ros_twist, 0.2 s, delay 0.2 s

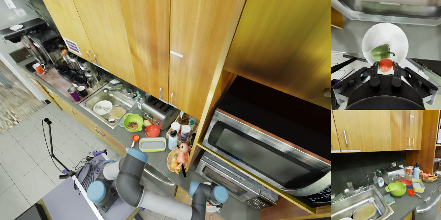R 387 -620 126, 1 0 -100, 8 -100 0, 44. Camera 80 -481 1316, 51 36 -78, 58 -81 0

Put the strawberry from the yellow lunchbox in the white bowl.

twist: {linear: {x: 0.141, y: 0.019, z: -0.011}, angular: {x: 0.03, y: -0.47, z: -0.01}}
gripper: {position: 0.003}
